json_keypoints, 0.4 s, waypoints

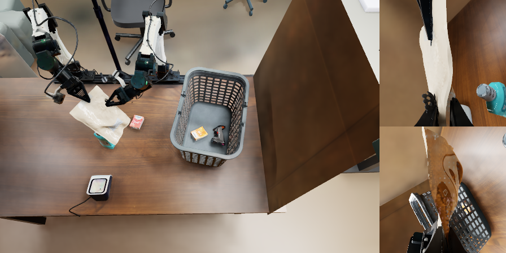R 360 -20 346, 54 64 -55, -55 -23 -81, 2. L 368 67 322, 37 -88 -28, -64 -2 -77, 13. Camera 919 392 1192, -45 1 -89, 0 100 1
{"right": {"points": [295.6, -97.1, 411.6, 366.3, -17.7, 354.8, 354.5, -22.6, 337.4]}, "left": {"points": [323.2, 172.7, 355.4, 357.4, 66.2, 308.9, 378.3, 67.0, 334.3]}}

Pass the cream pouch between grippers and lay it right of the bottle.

{"right": {"points": [293.9, -99.4, 418.7, 365.1, -19.8, 363.1, 354.6, -24.3, 346.7]}, "left": {"points": [323.0, 181.7, 356.9, 353.9, 77.6, 297.5, 391.6, 79.5, 344.6]}}
